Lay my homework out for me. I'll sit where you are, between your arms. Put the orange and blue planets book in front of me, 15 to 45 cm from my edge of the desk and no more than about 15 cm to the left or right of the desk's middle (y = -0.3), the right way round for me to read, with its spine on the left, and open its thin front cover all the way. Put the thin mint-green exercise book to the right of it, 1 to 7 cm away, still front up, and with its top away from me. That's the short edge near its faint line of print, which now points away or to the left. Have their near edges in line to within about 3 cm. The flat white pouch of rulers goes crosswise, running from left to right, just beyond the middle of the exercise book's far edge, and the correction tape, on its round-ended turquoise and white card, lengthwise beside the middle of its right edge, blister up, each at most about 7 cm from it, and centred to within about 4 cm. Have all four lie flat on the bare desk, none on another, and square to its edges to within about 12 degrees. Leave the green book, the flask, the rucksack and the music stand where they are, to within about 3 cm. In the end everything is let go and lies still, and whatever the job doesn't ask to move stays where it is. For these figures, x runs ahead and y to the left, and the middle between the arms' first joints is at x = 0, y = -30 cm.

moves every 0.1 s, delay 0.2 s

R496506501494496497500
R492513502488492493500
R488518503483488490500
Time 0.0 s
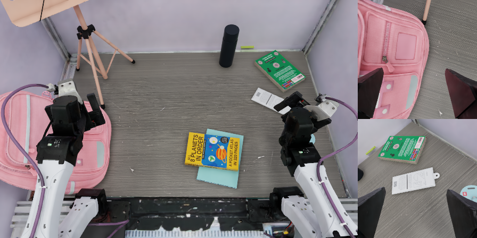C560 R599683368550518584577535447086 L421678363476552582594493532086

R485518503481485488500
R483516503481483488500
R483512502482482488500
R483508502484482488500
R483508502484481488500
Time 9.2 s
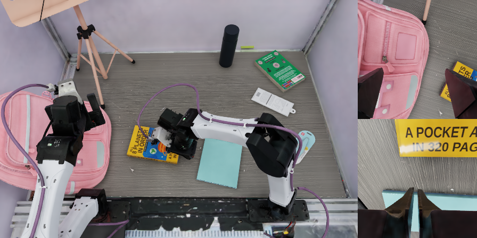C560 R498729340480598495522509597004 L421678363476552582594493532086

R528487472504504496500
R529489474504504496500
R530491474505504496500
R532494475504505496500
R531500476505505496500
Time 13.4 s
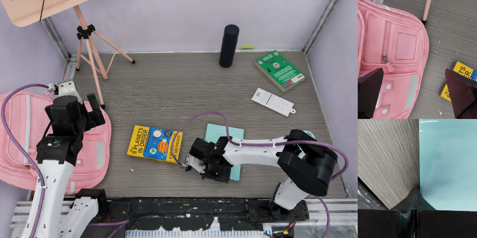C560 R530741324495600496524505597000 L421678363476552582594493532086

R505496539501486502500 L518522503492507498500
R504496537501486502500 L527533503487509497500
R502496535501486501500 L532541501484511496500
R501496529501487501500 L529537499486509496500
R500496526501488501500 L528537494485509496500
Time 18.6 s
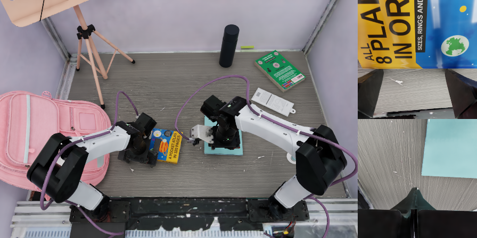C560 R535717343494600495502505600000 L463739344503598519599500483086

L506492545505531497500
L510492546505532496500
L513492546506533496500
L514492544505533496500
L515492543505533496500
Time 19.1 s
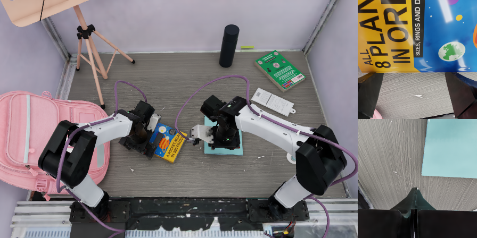C560 R535717343494600495502505600000 L463739353508598516590499456086

L517492541504533496500
L517492538504533496500
L519492535503533496500
L520492533502532496500
L522492531501532496500
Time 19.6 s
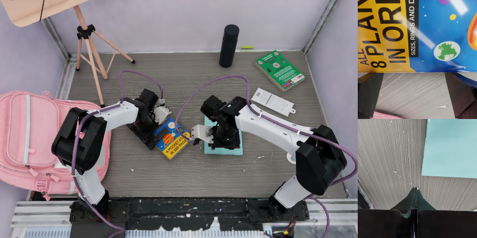C560 R535717343494600495502505600000 L468739364515598513569499428086

L523492529501532496500
L525493526501533496500
L526493524500533496500
L528493521500533496500
L531494518499533496500
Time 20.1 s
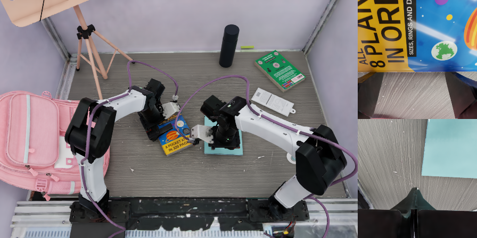C560 R535717343494600495502505600000 L473739372520598507542498409086

L532494513499532496500
L531494510499530497500
L525495505498524497500
L519495502498519497500
L513495499498513496500
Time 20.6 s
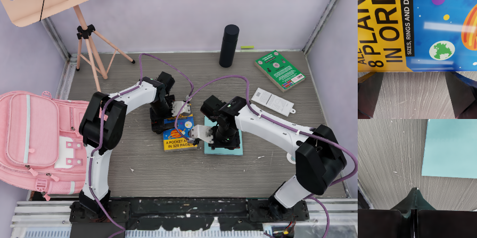C560 R535718343495600495502505600000 L481739378521598501511498401086

L509495498498509496500
L503485499498506496500
L496476499498505496500
L495469498498501496500
L495463498498498495500
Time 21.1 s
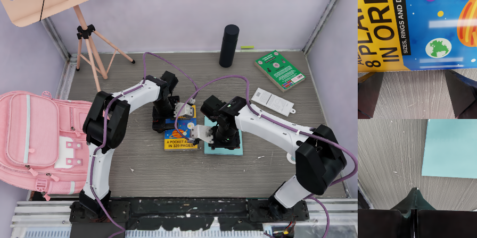C560 R535718343495600495502505600000 L482739378521598497500497400086

R497501504500508500500 L496464499498490495500
R493501507499515501500 L497466500498483494500
R490502511499523501500 L498471499497477493460
R486499515500527503500 L498476497496474493460
R483497517501529504500 L498478496496472493460
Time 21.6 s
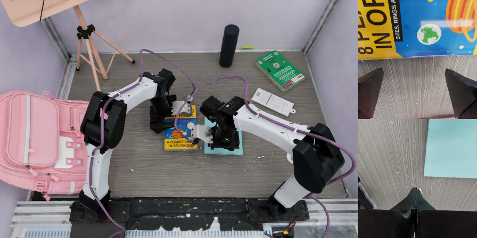C560 R535719343496600493507507599000 L480735376522597493507492401081

R483496519501531504500 L499480495495472493460
R483497519501531504500 L499482494495472494460
R482498520501531504500 L501483496495472493472
R483499519501531504500 L501484496495472493494
R482499520501532505500 L501484497495471493500
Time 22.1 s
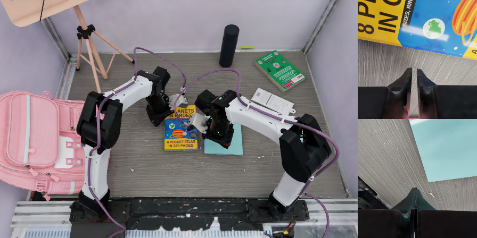C560 R531720348494600493537509593000 L480733375525597493536484408003

R482500521501532505500 L502483499496471493500
R482500522501532505500 L503483500496471493500
R481500524501531504500 L504483500496472493500
R481501524500531504500 L504483500496472493500
R481501525500531504500 L504483501495472492500
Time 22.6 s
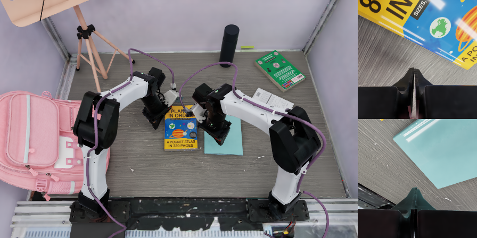C560 R527723354491599493565511575000 L479733374528596493564476427000

R482501525500532504500 L505482501495472492500
R482501525501532504500 L505482502495472492500
R481501526501532504500 L505482502495472493500
R481502528501531504500 L505482502495472493500
R480503530500531504500 L505483503495472493500
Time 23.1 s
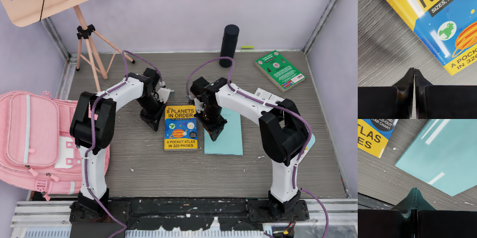C560 R524725361488599494586513549000 L479733374532594494583468453000

R481503530500530504500 L505483503495474493500
R483502528501527504500 L505484504497477493500
R485501525501523504500 L505484504498481493500
R488498521502517503500 L504483505500486494500
R489498520502514503500 L504483506501488494500
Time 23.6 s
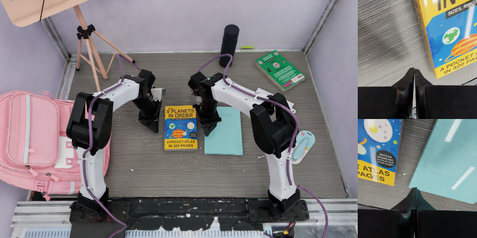C560 R520729369486599496597515519000 L479733374535593494592464483000

R490497519502511503500 L503484506501489494500
R491498519502510503500 L503485504501490495500
R492498519502510503500 L502486504501490495500
R493498518502510502500 L502486505501490495500
R493497517502509502500 L502485505502491495500
